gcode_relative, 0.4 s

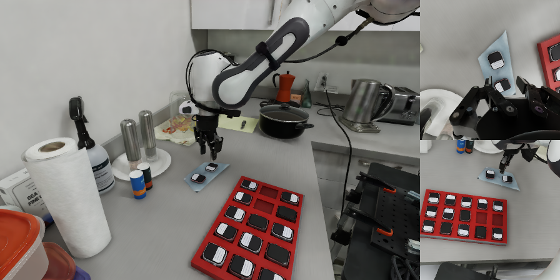R 651 172 83, -3 -1 -100, -98 18 2, 56. Camera 248 645 483, 56 -67 -48, -76 -65 2

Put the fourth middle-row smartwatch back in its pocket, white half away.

G91 G1 X1.7 Y-20.9 Z-22.0 A0.1 B-0.1 C12.2 S55.5
